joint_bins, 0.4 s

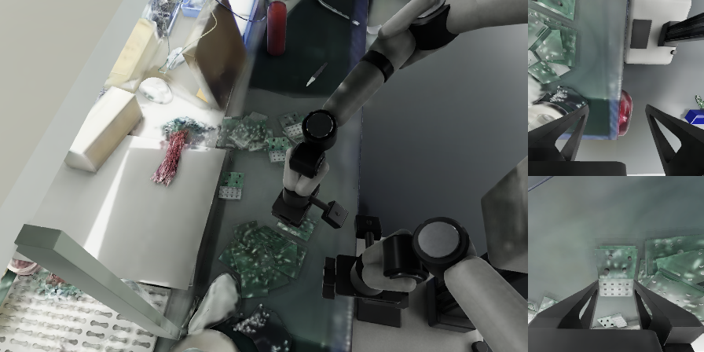R joints -53 19 -72 -81 -38 -14 -70, 429 15 44, 0 0 -100, 33 94 0, 53. L joints -54 74 -75 -141 -6 59 -57, 295 192 140, -3 2 -100, -100 -4 3, 89. Camera 435 379 821, 9 -50 -86, -98 -18 0

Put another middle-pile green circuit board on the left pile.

132 124 128 134 124 128 130 113 128 128 128 128 128 128 128 252
